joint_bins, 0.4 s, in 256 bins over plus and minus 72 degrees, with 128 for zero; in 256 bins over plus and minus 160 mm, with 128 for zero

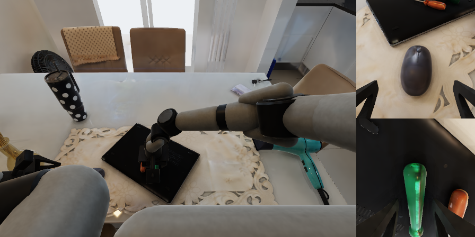R joints -52 -8 -88 -59 -43 -23 -60, 402 141 44, -1 0 -100, -7 100 0, 41. L joints 23 88 -9 -73 60 -45 -72, 337 461 95, 40 -75 -53, -88 -48 1, 89. Torso joints 680. Base. Camera 64 58 652, 70 0 -72, 0 -100 0

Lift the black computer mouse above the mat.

123 133 131 119 141 133 121 119 126 121 130 128 118 133 132 255 128 128 128 128
